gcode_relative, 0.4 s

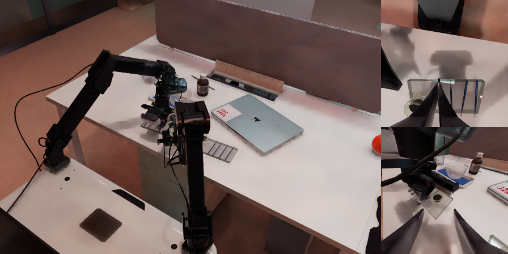R 358 29 48, 63 72 -28, 75 -66 0, 58. L 357 107 23, -24 -3 -97, -12 99 0, 2. Camera -508 -617 940, 65 43 -63, 56 -83 0

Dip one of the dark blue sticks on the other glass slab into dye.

T1 G91 G1 X0.0 Y0.0 Z0.0 A0.0 B0.0 C0.0 S58.2
T2 G91 G1 X-0.9 Y-0.2 Z25.2 A0.0 B0.1 C0.0 S0.0
